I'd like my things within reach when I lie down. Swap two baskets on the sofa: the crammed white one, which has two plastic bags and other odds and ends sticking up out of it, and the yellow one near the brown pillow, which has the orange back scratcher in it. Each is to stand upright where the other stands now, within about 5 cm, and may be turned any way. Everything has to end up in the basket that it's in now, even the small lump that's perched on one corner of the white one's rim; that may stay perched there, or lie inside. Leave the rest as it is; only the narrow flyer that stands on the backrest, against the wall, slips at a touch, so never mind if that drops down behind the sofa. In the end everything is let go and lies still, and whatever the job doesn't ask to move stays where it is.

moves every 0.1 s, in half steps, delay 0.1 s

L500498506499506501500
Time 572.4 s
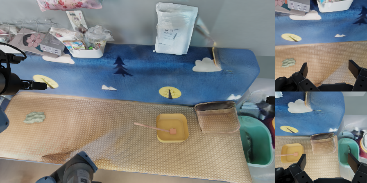C560 R619636317503587549600501492087 L391635338503588548599502490088

L501496520495520509500
L505494544488540519500
L513496570481560529500
L524502597477578536500
L540512621474592539500
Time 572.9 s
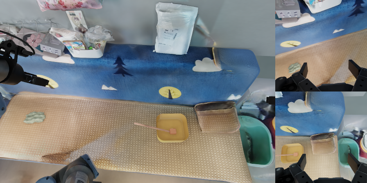C560 R619636317503587549600501492087 L392634347504592539592512463088

L562524638474600542500
L588540649474602542500
L609552644477602542500
L621560634478594537500
L620560611483582533500
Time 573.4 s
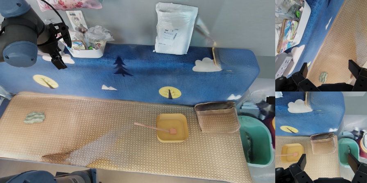C560 R619636317503587549600501492087 L407641375497598521540520411088

L603552583487564526500
L569536549492542517500
L532516522496518507500
L509502508
L500498503
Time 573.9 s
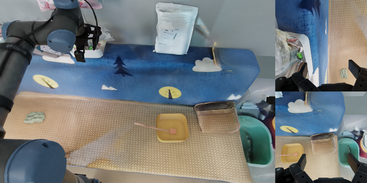C560 R619636317503587549600501492087 L427651392487598515493514401088

hold
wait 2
R493508504500496500500
R476532516500486503500
R453566530500470506500
R432596540500454508500
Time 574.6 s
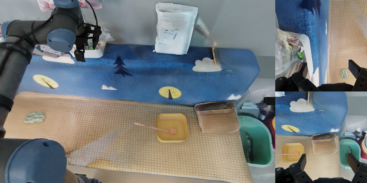C560 R617639318499587550600502498087 L427651392487598514493514401088

R419616539503442508500
R410626531507436510500
R411628515512434511500
R415620499516434512500
R426606488520438511500
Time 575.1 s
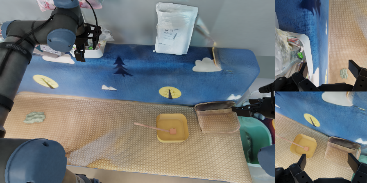C560 R600663325473584547592508538087 L427651392487598514493514401088

R439586478521446509500
R454562476517460508500
R471536481511476505500
R487516490506490503500
R497504497
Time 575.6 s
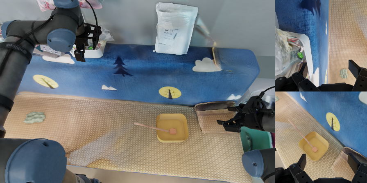C560 R587681321450575543570506571087 L427651392487598514493514401088

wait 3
R497504503500498500500
R488516510500492500500
R472532521501486501500
R456552530504478501500
R441570533504474501500
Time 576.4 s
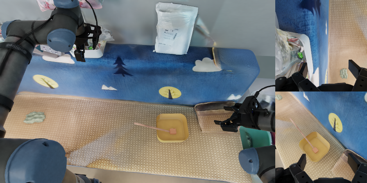C560 R583685323446574541565505575087 L427651392487598514493514401088

R430588530506468503500
R423600523506464503500
R418610511507460504500
R416616498507460504500
R419618484507460507500
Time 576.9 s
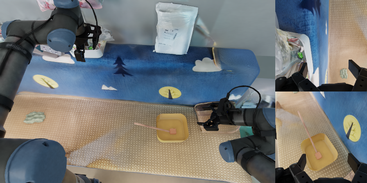C560 R569703328437571531546503589087 L427651392487598514493514401088

R424618470509460508500
R431612457509460508500
R439604445510462507500
R447590442510466507500
R459578442507472507500
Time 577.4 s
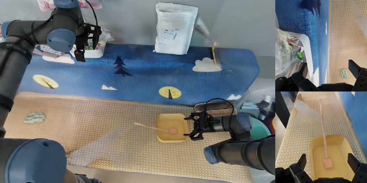C560 R551731320425565512514497599087 L427651392487598514493514401088

R469562449504478507500
R479546458503482506500
R488526472503488503500
R494512486
R498502496
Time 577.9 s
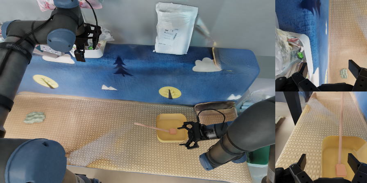C560 R545742310421561503499493600087 L427651392487598514493514401088

hold
hold
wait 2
R500502500500500500460 L500500500500500500460
R500504500500500500460 L500502503500500500460
R500506500500502500460 L500502503500500500460
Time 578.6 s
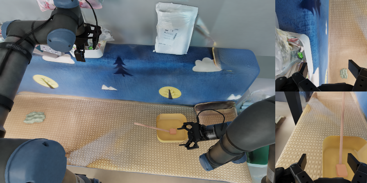C560 R545742310421562503499493600086 L427651392487598514493514401087

R500506500500502500461 L500502506500500500460
R500508500500500500476 L499502504500500500460
R499508499500498500486 L500502506500500500467
R499508499 L500502503500500500477
R499506499 L502504504500500500492
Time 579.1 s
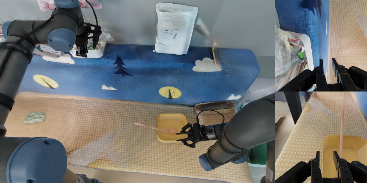C560 R545744310421562503499493600031 L427652393487598514493514401018

R500506500 L502502504
R500506500 L500504506
R500508500 L502502504
R499506499 L500502503
R499506499 L500502503
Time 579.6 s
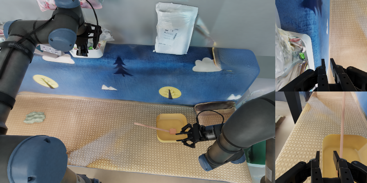C560 R545745310421562503499493600031 L427652394487598514493514401014

R499506499 L500502506
R501508499 L500502506
R500508500 L500502506
R500508500 L500502503
R500506500 L500502506
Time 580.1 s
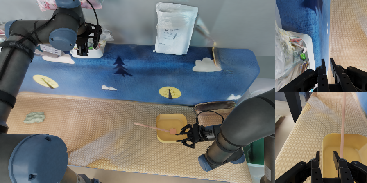C560 R545746310421562503499493600031 L427653395487598514493514401014

R499506499 L499502504
R499506499 L500502506
R499508499 L500502503
R500508500 L502504504
R500506500 L500502503
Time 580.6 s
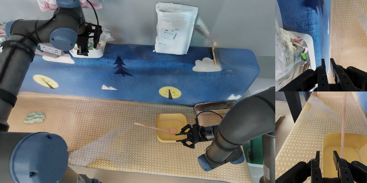C560 R545747310421561503499493600031 L426653396487598514493514401014

R500506500 L502504504
R501506499 L502502504
R500508500 L500502506
R500508500 L500502506
R499508499 L500502506
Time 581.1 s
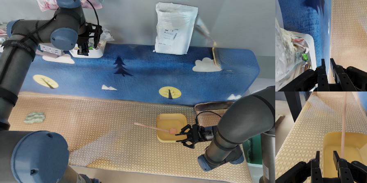C560 R545748310421562503499493600031 L426654397487598514493514401014

R500506497 L500502503
R499506499 L500502503
R500508500500502500500 L500502503
R500508500 L500504506
R501508499 L500502506
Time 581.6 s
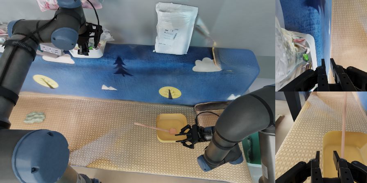C560 R545750310421561504499493600031 L427655398487598514493514401014

R500506497 L500502506
R500508497 L499502504
R499506499 L499502504
R499508499 L499502504
R500506500 L502502504
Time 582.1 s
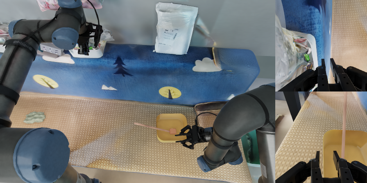C560 R545751310421561504500493600031 L426655399487598514493514401014

R500508500 L502502504
R500506500 L502502504
R499508499 L502502504
R499506499 L502502504
R499508499 L500502506
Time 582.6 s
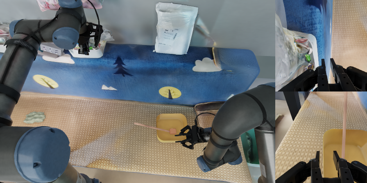C560 R545752310421561504500493600031 L426656400487598514493514401014

R500508500 L500502506497500500500
R500508500 L502502504
R500506500 L500502503
R501506499 L500504503
R501508499 L500504503
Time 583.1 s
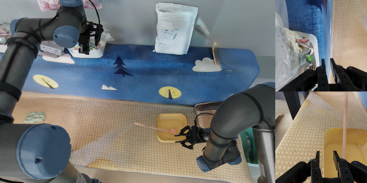C560 R545753310421561504500493600031 L426656401487598513493512401014

R500508500 L500502506
R499506499 L500502506
R499506499 L500502506
R500506497 L500502503
R500508500 L500502503
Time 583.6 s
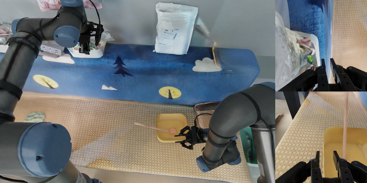C560 R545755310421561504500493600031 L426657402487598513493512401014

R500508500 L499502504
R500508500 L500502506
R500506497 L500502506
R500506500 L502502504
R500506500 L500502503
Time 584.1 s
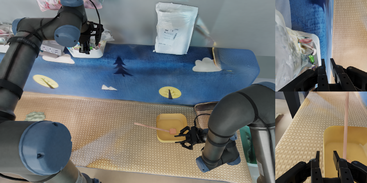C560 R545756310421561504500493600031 L426657403487598513493512401014

R500508500 L502502504
R500508497 L500502506
R499508499 L500504506
R499506499 L500502503
R500506500 L500502503
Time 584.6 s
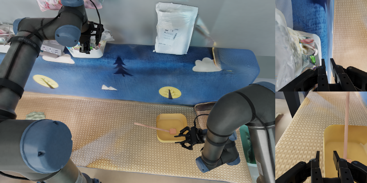C560 R545757310421561504500493600031 L426658404487598513493512401014

R501508499 L500502503
R500508500 L500504506
R500508500 L500502506
R500506500 L500502506
R500506497 L500502503
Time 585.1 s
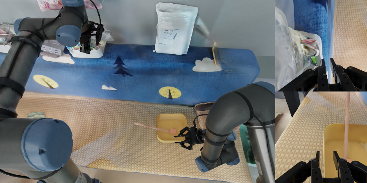C560 R545758310421561504499493600031 L426659405487598513493512401014

R500506497 L500504503
R499508499 L500502503
R500508500 L500504503
R500508500 L499502504
R500506500 L500502506
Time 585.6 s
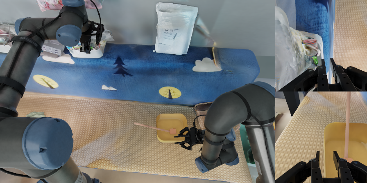C560 R545760310421561504500493600031 L426659406487598513493512401014

R499508499 L500504506
R499506499 L502504504
R500508497 L500504503
R500500500 L500500500
L500500500
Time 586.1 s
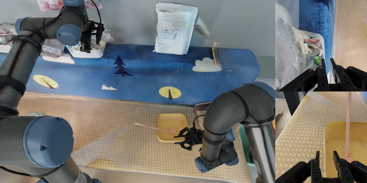C560 R545761310421561504500493600031 L426659407487598514493513401014

hold
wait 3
L500500500
L500500503
L502500504
L502500504
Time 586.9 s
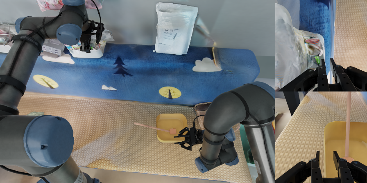C560 R545761310421561504500493600031 L426659407487598513493512401014

L502500504
L500500506
L502498507
L502498504
L502500504
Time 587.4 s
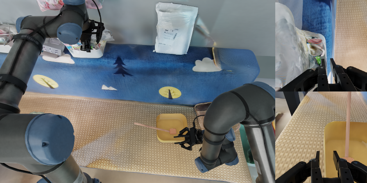C560 R545761310421561504500493600031 L426659408487598513493512401014

L501502501
L500504503503498500500
L501504501
L500504500506500500500
hold
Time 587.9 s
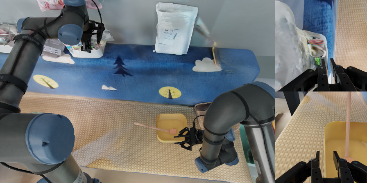C560 R545761310421561504500493600031 L426661409487598514494513401014

L500500500
L500500500
L500502500503500500500
L500504500506500500500
L499502501
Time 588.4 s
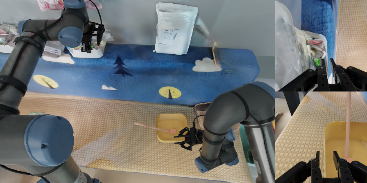C560 R545761310421561504500493600031 L426662409487598516493515401014

L500502500
L500502500503500500500
L500502500
L500502500506500500500
hold
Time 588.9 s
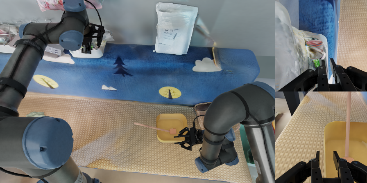C560 R545761310421561504500493600031 L426663409487598518493517402014

L500502500
hold
L500502500
L500504500
L499504501
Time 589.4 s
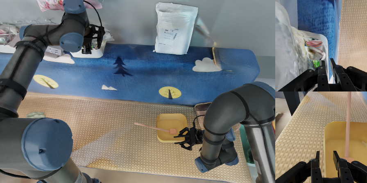C560 R545761310421561504500493600031 L426664409487597519493519402014

L499502501
L499504501
L500506500
L500504500
L500502500497500500500
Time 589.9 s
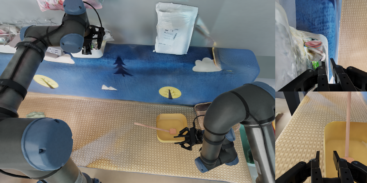C560 R545761310421561504500493600031 L426665409487597519493519402014

L501500499492500500500
L500498497484500502500
L500498497483500500500
L499500499489500500500
L501500499
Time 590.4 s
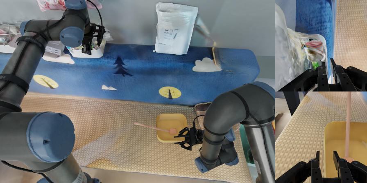C560 R545761310421561504500493600031 L426665408487599511493510401014

hold
hold
hold
R500500500500500500469
R500500500500500500469
R500500500500500500470
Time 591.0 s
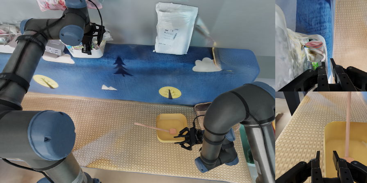C560 R545761310421561504500493600030 L426665408487599510493509401014

R500498500500500500486
R500490500
R500480500
R501456501
R503440503
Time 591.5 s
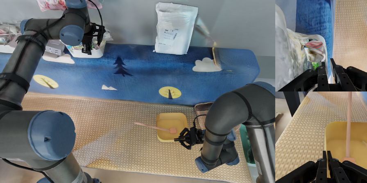C560 R545758310421561504499493600004 L426665408487599510493509401014

R509414508
R515402514
R519390521
R522392523
R523392525
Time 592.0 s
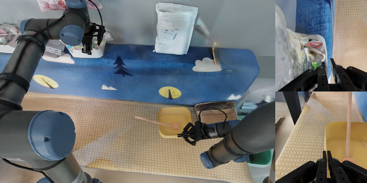C560 R547741312421562504499493600004 L426665408487599510493509401014

R525394526
R525394526
R525394526
R523392528
R525394529
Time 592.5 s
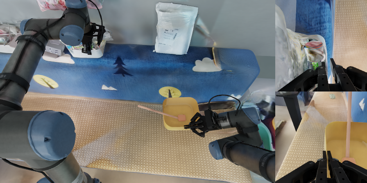C560 R553717317421562504499493600004 L426665408487599510493509401014

R525394529
R528394529
R526394528
R528396529
R526396528
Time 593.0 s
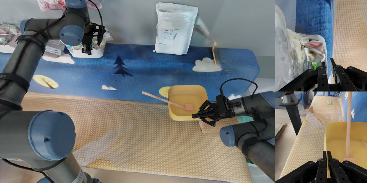C560 R559691324421562504499493600004 L426665408487599510493509401014

R528394529
R528394529
R529394530
R526402528
R525410526
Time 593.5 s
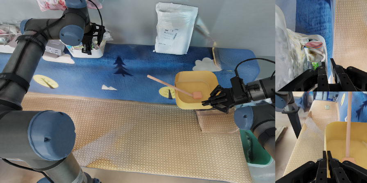C560 R565667330421562504499493600004 L426665408487599510493509401014

R518432519
R513448515
R506476508
R503488506
hold
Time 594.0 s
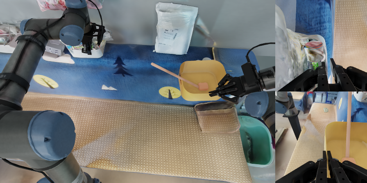C560 R568654334421561504499493600004 L426665408487599510493509401014

hold
L500500500500500500486
L500500500500500500486
L500498500500500500487
hold
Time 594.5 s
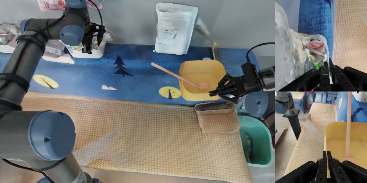C560 R568654334421561504499493600004 L426665408487599510493509401004

L498490496
L498480493
L508464474497502500497
L516450460497504500497
L529436437496512502497
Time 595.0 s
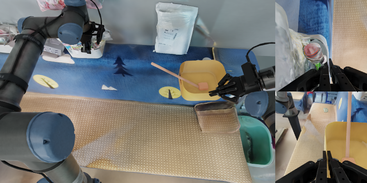C560 R568654334421561504500493600004 L427661405487599509493508401005

L536430427496520502497
L539430421496522502496
L536436427496520502496
L528450444499514501497
L522464460500512500496
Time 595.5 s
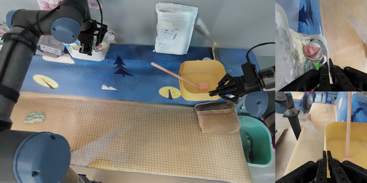C560 R568654334421561504500493600004 L434647389487599506479504402005

L508480483
L504492493
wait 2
L511504494500504500496
L539514473500514500496
L578532438501528499496
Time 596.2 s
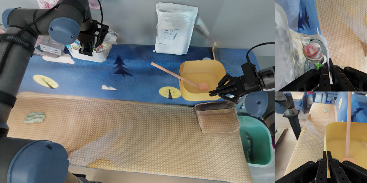C560 R568654334421561504500493600004 L437644385487599507474504403005

L612548402503544497496
L632566369503556497497
L637578341503564497496
L631590318503566497496
L613596304504568498496
